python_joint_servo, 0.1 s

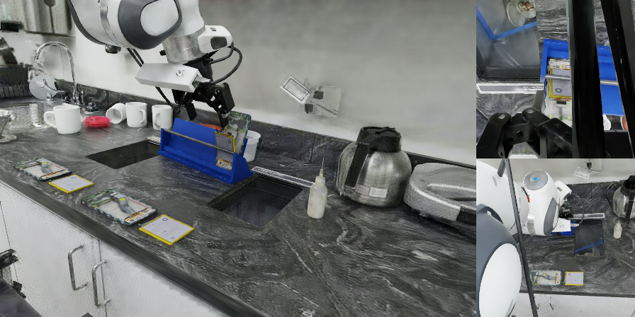R joints 23 -4 -27 -144 2 167 -9, 564 -40 158, 43 1 -90, -2 100 0, 88. Camera 13 -468 324, 80 49 -34, 55 -83 7
arm.servo_j([0.394, -0.074, -0.471, -2.522, 0.028, 2.910, -0.159])
arm.gripper.move(0.088)

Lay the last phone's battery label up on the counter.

arm.servo_j([0.378, 0.005, -0.460, -2.474, -0.052, 2.955, 0.002])
